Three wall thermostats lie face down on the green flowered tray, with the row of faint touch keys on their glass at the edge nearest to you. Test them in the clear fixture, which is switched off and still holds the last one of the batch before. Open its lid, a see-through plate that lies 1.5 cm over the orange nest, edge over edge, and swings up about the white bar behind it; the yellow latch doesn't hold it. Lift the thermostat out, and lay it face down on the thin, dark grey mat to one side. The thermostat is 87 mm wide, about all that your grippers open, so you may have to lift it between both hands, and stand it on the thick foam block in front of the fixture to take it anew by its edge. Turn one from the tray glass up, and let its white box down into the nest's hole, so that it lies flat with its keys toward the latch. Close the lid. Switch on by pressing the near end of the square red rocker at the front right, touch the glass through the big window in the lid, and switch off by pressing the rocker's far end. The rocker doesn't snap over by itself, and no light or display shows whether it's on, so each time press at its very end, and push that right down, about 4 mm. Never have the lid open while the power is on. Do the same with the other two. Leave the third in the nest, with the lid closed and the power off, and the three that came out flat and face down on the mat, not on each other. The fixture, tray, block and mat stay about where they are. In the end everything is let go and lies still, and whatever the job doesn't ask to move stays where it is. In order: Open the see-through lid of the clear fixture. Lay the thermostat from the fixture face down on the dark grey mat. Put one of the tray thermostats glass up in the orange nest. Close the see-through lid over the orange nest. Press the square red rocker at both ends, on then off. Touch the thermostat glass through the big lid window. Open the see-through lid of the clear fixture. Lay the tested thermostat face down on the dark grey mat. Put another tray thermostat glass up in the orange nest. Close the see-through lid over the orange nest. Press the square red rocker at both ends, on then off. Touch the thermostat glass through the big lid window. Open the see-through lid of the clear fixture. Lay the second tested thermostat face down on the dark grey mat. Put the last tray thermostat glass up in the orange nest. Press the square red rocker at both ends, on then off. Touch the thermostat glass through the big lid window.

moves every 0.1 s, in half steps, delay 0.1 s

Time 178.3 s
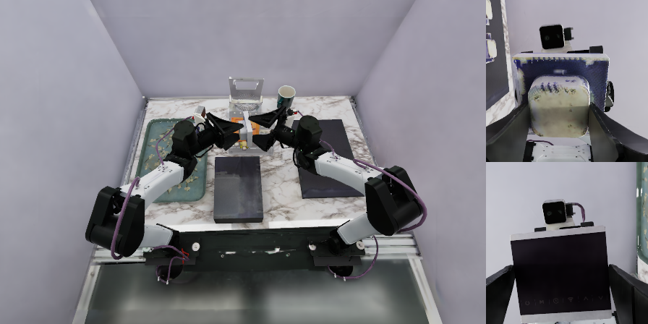C561 R503642369417502556497600493088 L496641366579502562503400499053

R491496484510490499490 L503494500495502494490
R491496484510490499514 L503494500495502494490
R490496482509490498500 L503494500495502494490
R490496482509490498500 L501494499495502494490
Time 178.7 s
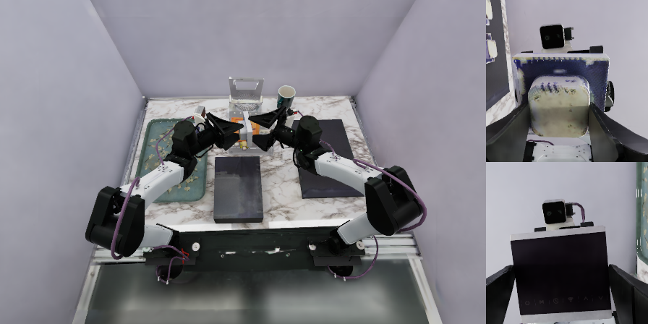C561 R503642369417502556498600493088 L496641366579502562503400499053

R491496484509490498500 L501494499495502494490
R492492488503494503500 L501490501493500493490
R500476497498500507500 L498480507496496490490
R503464503498502507500 L497478508498496489490
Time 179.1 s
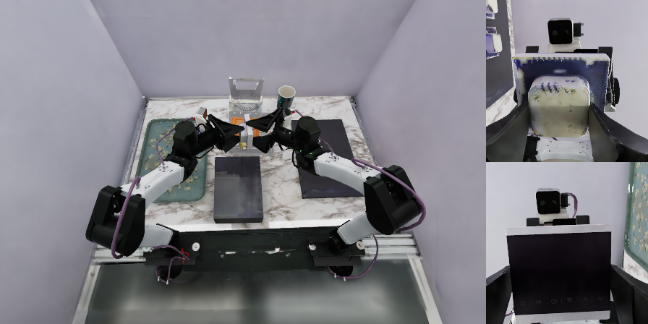C561 R502644366414503552503600499088 L496643365580505560505400501053

R505454506500502503500 L497478508499496490490
R507444507501502501500 L497478508500496492490
R507436507503502500500 L497476506503496492490
R507428507504502502500 L497476506505496493490
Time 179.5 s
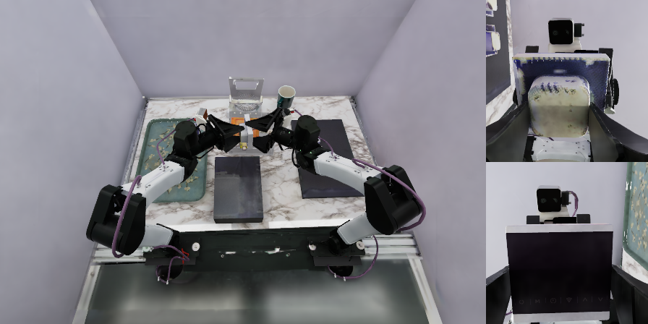C561 R501644366414505550505600498088 L496643365580505560503400504053

R505432506506504503500 L496480504504496496490
R503436503505504506500 L497486503
R501446501504506507500 L499490501
R500452500504506507500 L499492501
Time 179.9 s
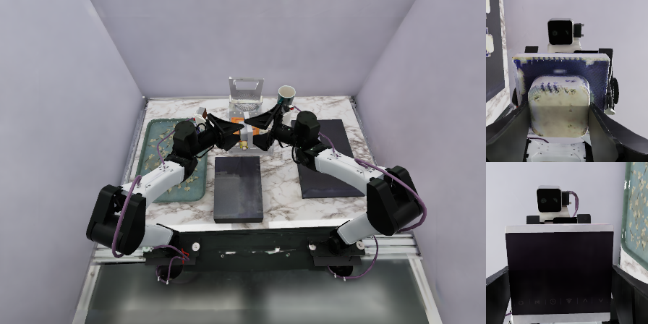C561 R501643367414507550507600499088 L496642366580502561501400503053

R500460500504506507500 L499492501
R503464503504506507500 L499492501
R507470507502506509500 L499492501
R508474506502506509500 L499492499
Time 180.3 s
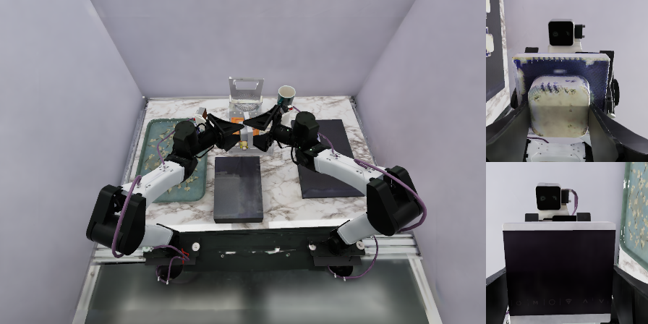C561 R500643366413507549508600500088 L496642366580503561501400504053

R508480506502506509500 L500492500
R510488508502506509500 L500494500
R510492508500506508500
R510496508498506507480
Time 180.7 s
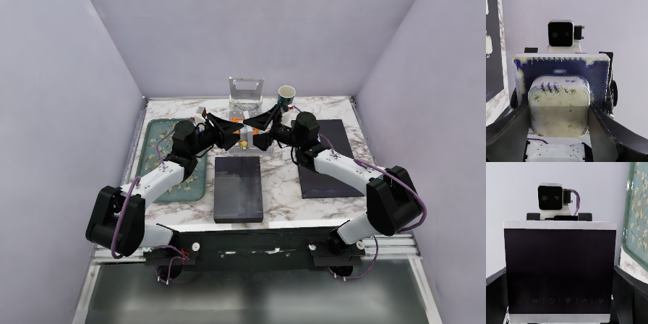C561 R500642366413504549506600503088 L496641366579502561500400503053

R508496509497506506480
R508496509496506504481
R508496509494506505490
R508496509494506505490
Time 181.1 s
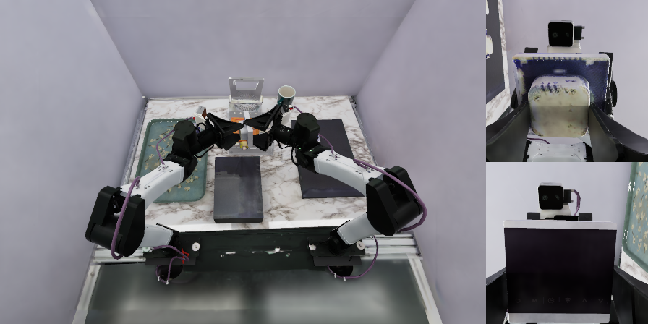C561 R500641366413503549506600504088 L496641366579502561501400502053

R508496509494506505490
R507496510496506504490
R507494510496506504490
R507494510496506504490
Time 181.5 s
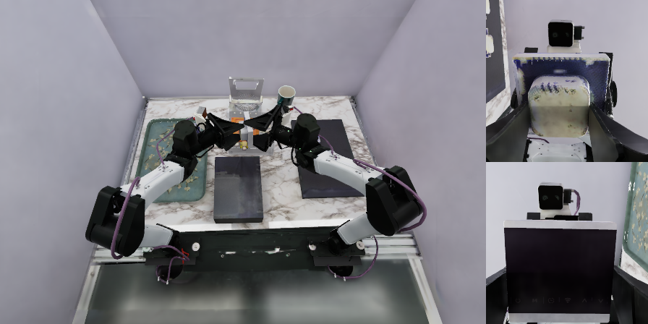C561 R500642366413503550505600503088 L496641366579503561501400503053

R505494509497506503490
R505494509497506503490
R505494506497504503490
R505494506497504503490
R504494507
R501494504
R503494503
R506496503497502503514
R510498505
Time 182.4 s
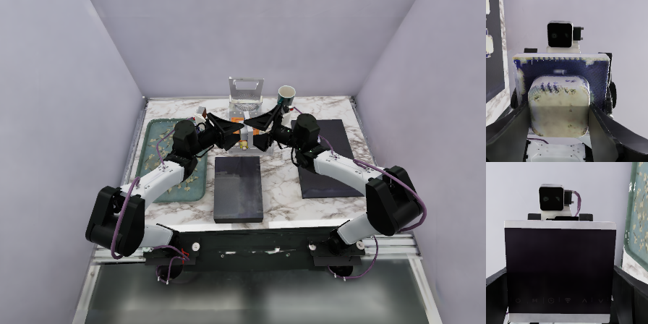C561 R500642366414503550504600501088 L496641366579503561501400503053

R515498505499504501500
R520504504504502496500
R517508501507500493500 L500506500
R516506499510500491500 L499506501
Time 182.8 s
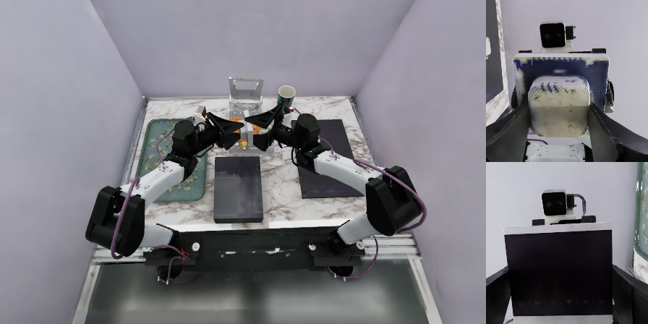C561 R501641367415502552499600495088 L496640366579501561500400501053

R514506501513500491500 L499506501
R513508499513500491500 L499506501
R513506499513500491500 L499506501
R513508499513500491500 L499506501
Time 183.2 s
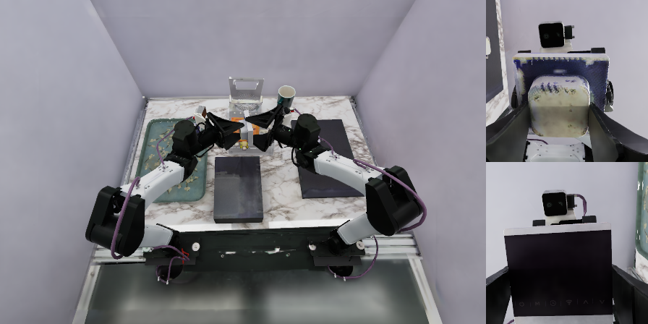C561 R501641367415502552499600495088 L496640366579501561500400501053

R513506499512500489500 L499506501
R511506501512500489500 L499506501
R508506500510500491500 L499504501
R506506503507500493500 L499504501
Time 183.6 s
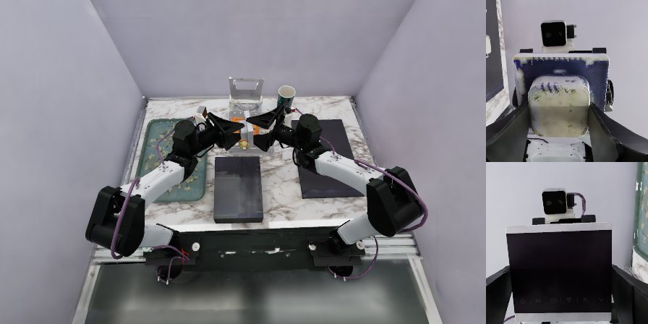C561 R502641366414502551501600498088 L497640365580501560501400501053

R503506503503502494500 L500504500
R503506503
R500504503
R500504503
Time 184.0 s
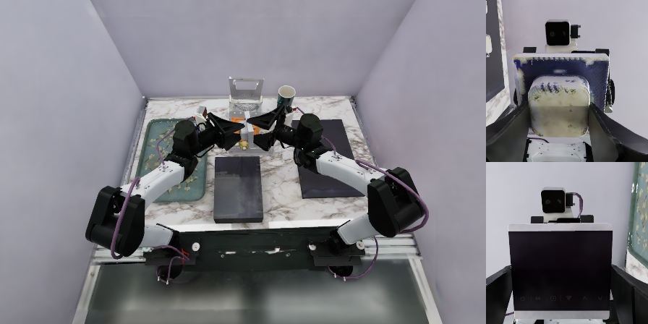C561 R502641366414502551503600501088 L497640365580502560501400502053

R500504503
R500504503
R500502503
hold
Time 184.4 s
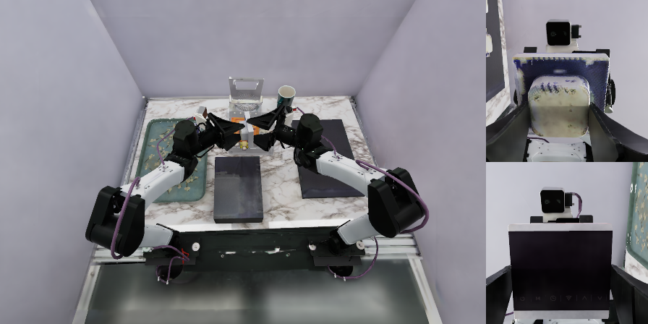C561 R502641366414503551503600500088 L497641365580502560501400502053

hold
R500500503500502500480
R499500501500500500480
R499500501500500500482
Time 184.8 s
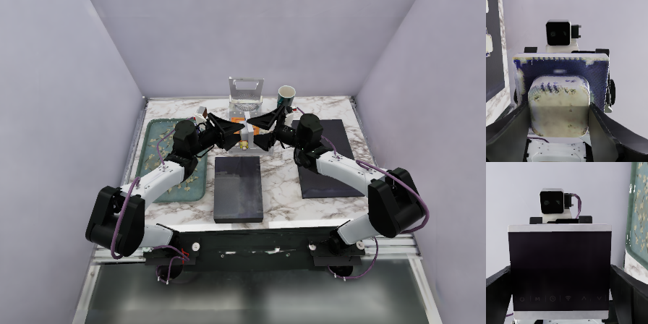C561 R502641367414503552504600500087 L497641365580502560501400502053

R499500501500500500482
R499500501500500500482
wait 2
L500500500500500500525
L500500500500500500525
L500500500501500499523
